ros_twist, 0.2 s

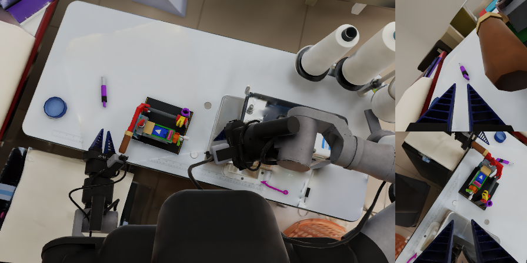R 275 -56 240, 2 58 -81, 94 27 22, 31. L 340 295 82, 98 -5 -19, -17 -67 -72, 21. Camera 145 -1 1159, 18 0 -98, 0 -100 0

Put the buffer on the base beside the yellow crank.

right_twist: {linear: {x: 0.000, y: 0.000, z: 0.000}, angular: {x: 0.00, y: 0.00, z: 0.00}}
right_gripper: {position: 0.031}
left_twist: {linear: {x: 0.064, y: 0.027, z: -0.036}, angular: {x: -0.62, y: 0.21, z: 0.28}}
left_gripper: {position: 0.021}
